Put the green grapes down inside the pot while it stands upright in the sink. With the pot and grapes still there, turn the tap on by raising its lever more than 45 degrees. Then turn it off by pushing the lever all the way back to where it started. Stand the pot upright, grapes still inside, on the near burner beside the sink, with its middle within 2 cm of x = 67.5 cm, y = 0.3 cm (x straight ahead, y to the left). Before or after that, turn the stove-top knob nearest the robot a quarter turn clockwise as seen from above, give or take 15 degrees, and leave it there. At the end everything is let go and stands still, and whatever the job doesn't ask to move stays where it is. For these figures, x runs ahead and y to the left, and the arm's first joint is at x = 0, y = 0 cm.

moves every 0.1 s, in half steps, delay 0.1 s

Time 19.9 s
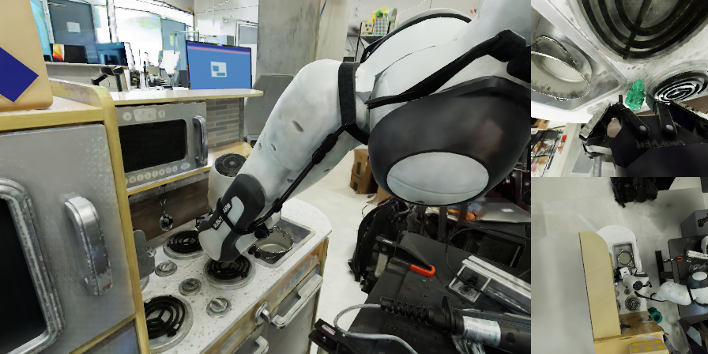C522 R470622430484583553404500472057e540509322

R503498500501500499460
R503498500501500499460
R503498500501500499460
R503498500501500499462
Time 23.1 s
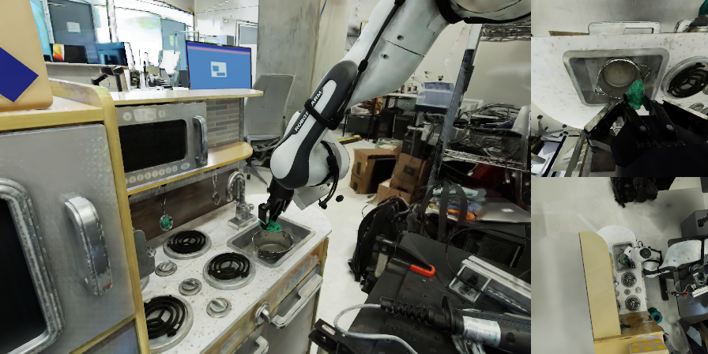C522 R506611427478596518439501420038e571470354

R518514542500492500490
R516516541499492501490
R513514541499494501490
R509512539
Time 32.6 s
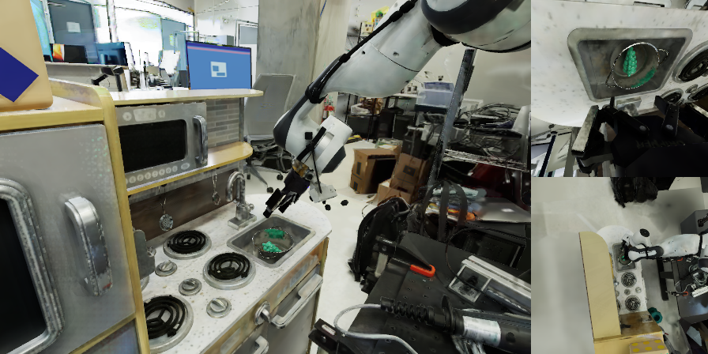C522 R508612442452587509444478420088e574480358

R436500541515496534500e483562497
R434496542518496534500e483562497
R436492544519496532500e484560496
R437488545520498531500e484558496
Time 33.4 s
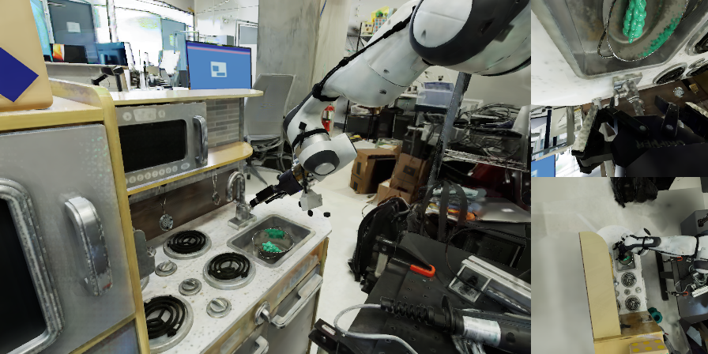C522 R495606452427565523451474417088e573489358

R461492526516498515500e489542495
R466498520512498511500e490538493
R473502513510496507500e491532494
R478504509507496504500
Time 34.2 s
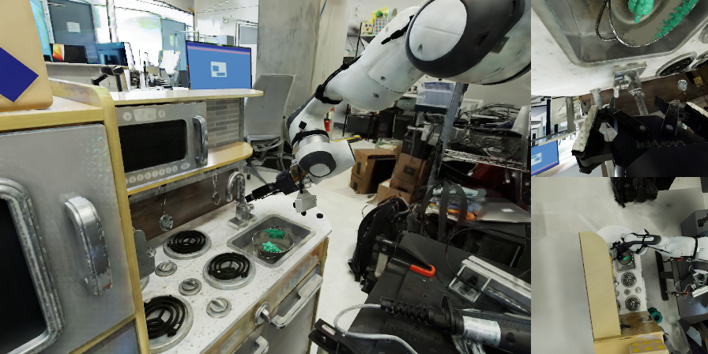C522 R491605456423558527452476416088e572492358

R489506503
R494504503
hold
hold
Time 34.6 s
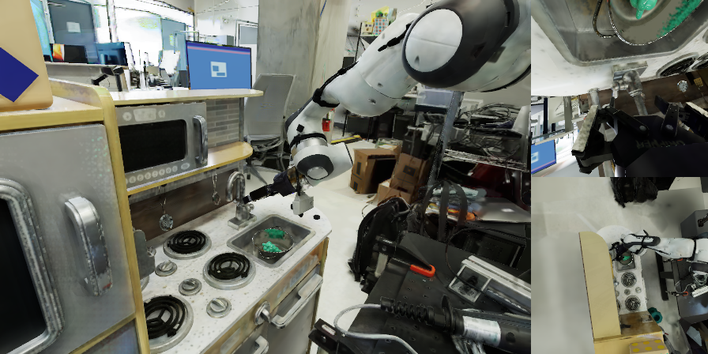C522 R489606456423558526453476415088e571494357

R503496500
R503496500
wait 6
R489510506
R479520513
R476522513
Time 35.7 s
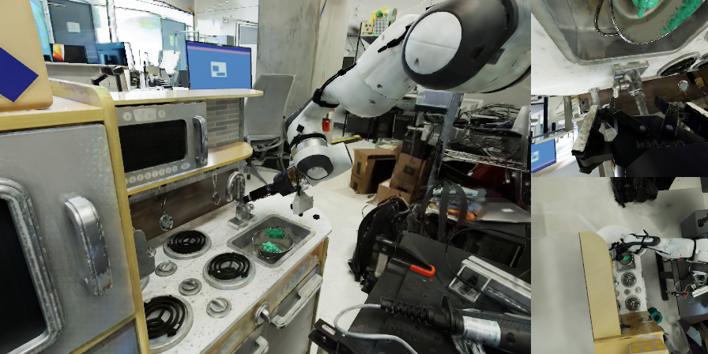C522 R489606457423557527453477415088e571496357

R472532515
R471536516
R471536516
R476530513
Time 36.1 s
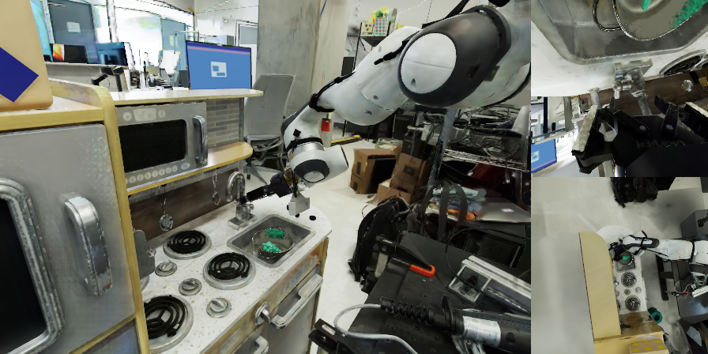C522 R487608458422557527453476415088e570501356

R478528512
R480524512
R483524512
R486522509
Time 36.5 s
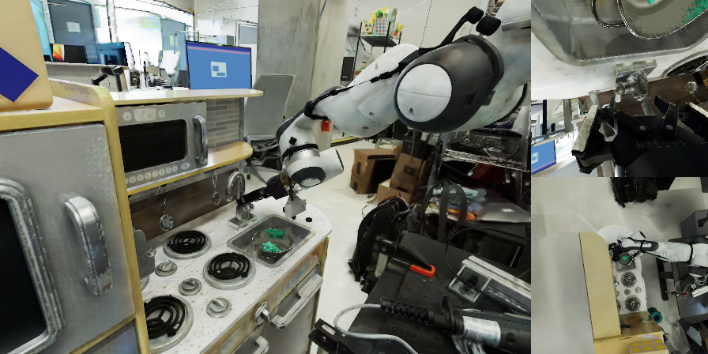C522 R484610460422557527453476415088e570509354

R485522507
R482522507
R483518506
R486516500
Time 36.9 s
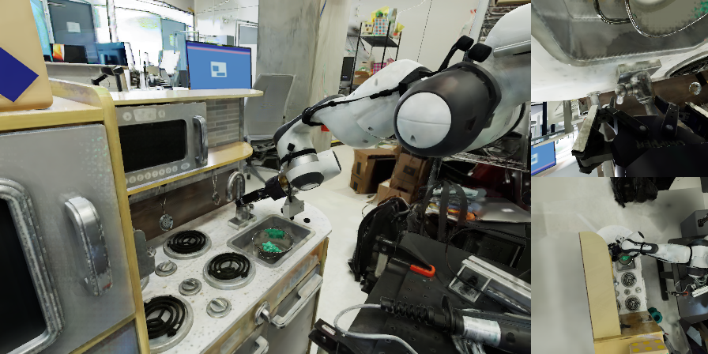C522 R483612461422557527453476415088e570516352

R489514497
R491510497
R496506499
R497506497
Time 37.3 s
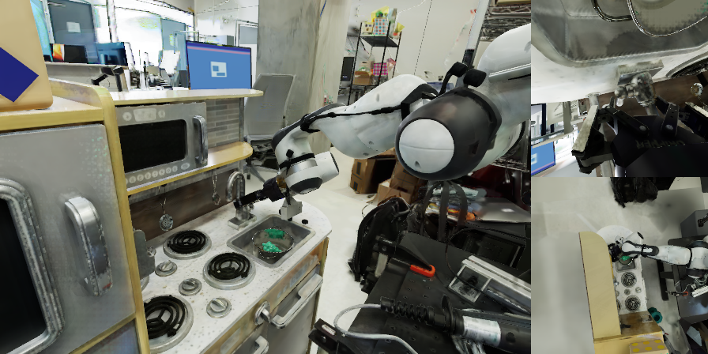C522 R482613461422557527453476415088e571522350

R497504497
R497500500
R499498501
R500498503
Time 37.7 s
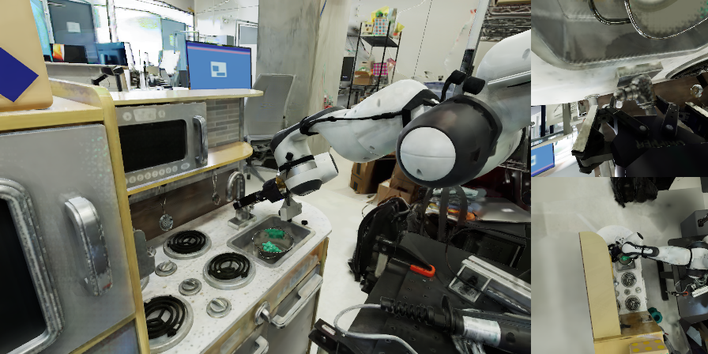C522 R481614461422557526454476415088e572524349

hold
hold
R497500497
R491500494
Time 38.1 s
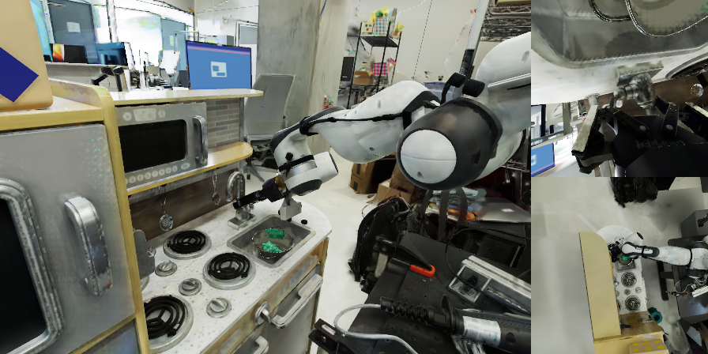C522 R481614461422557526454476415088e572525349

R491500494
R489500492
R489500492
R489500492
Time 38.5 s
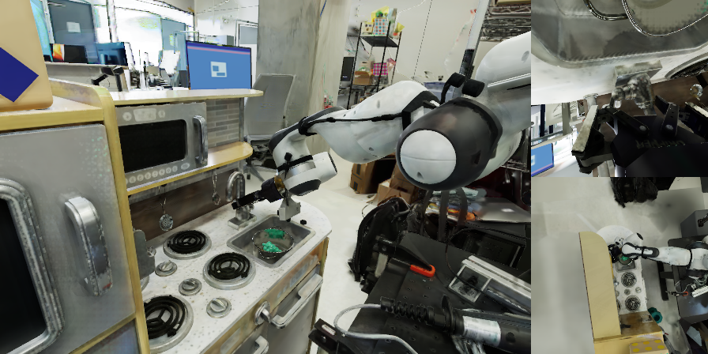C522 R480614461422557526454477415088e571525349

R489500492
R490500493
R490500493
R490500493
R490500493
R491500492
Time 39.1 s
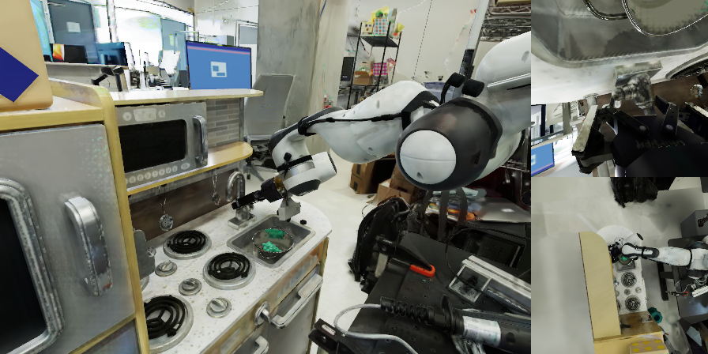C522 R480614461423558527453477415088e571525349

R491500492
R491500492
R491500492
R491500492
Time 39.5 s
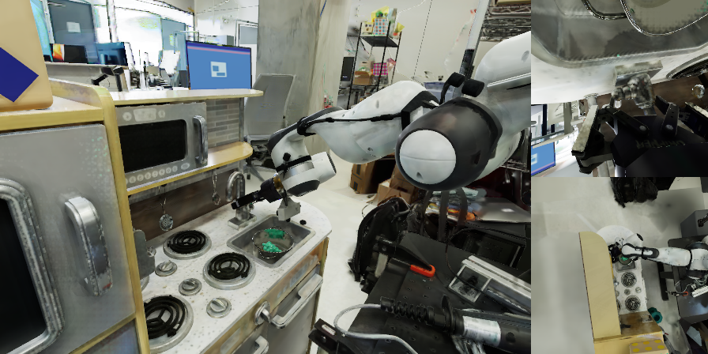C522 R480614461423558528452477415088e571525349

R491500492
R491500492
R490496493
R489492495499498504500
R489488495500498506500
R487484496500498508500
R487480496502498510500
R489476497503498511500
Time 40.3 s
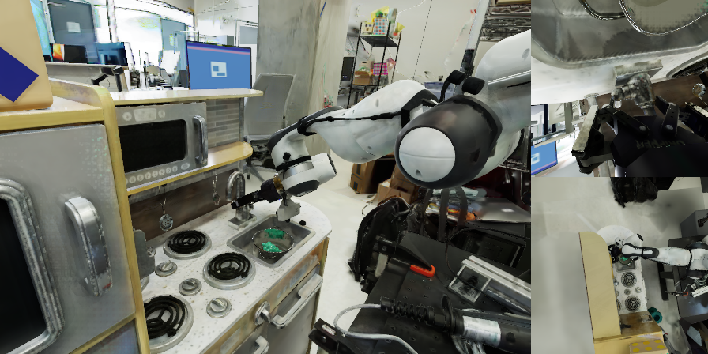C522 R480614461423557528452476416088e571524349

R489472497503498511500
R489468497504496510500
R490466496504496510500
R493462496504496510500
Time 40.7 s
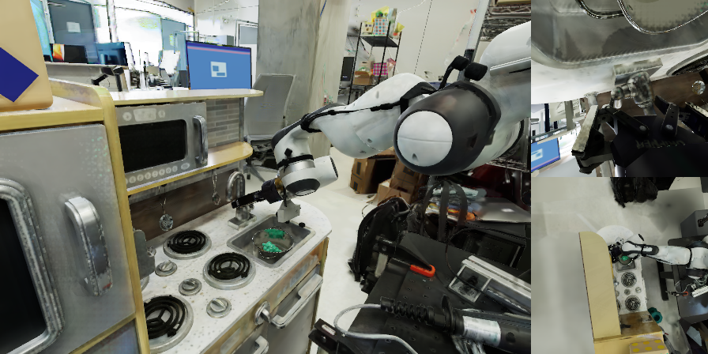C522 R480613461421554530452476416088e570521350

R493460496503496511500
R494460494503496511500
R497460494503496511500
R498460493504496510500
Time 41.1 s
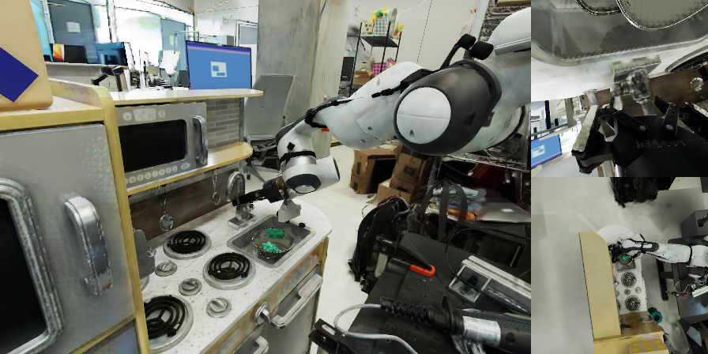C522 R480611461420551531452475416088e570515353

R501458490504496510500
R504458490503494511500
R505460489503494511500
R508460489504494513500
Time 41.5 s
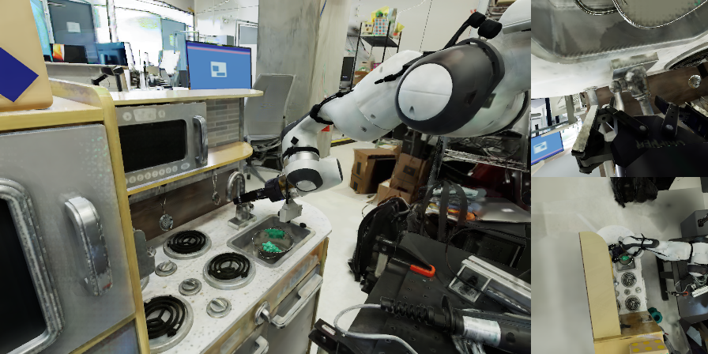C522 R482608460418548532452475416088e571510355

R508464494503494511500
R510468501503494508500
R510470507503496508500
R510472513504496507500
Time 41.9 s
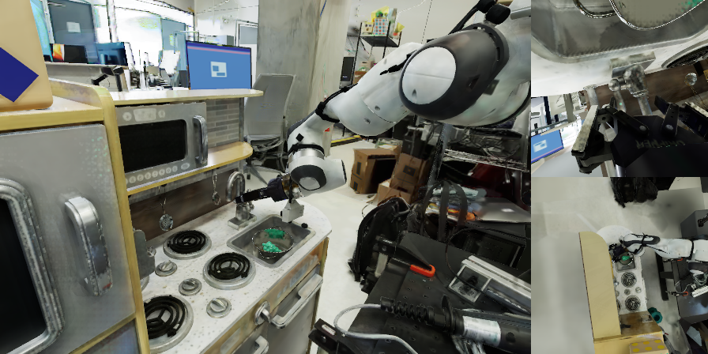C522 R483607459417546532453474416088e573506356

R510472513504496507500
R509474514503496506500
R509474514504496504500
R509474514504498504500
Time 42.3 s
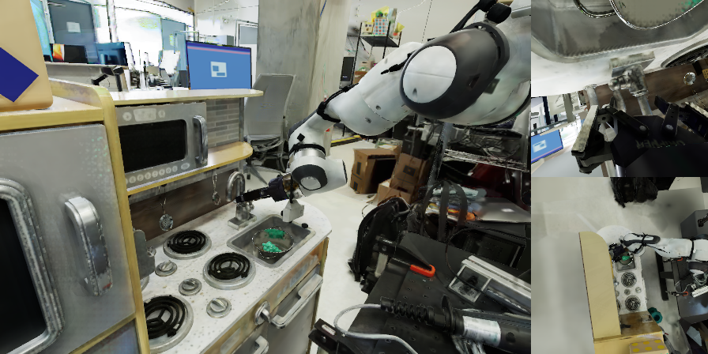C522 R483607459416545531454473415088e573506357

R509474514504498504500
R509474514504498504500
R510478513
R511488508
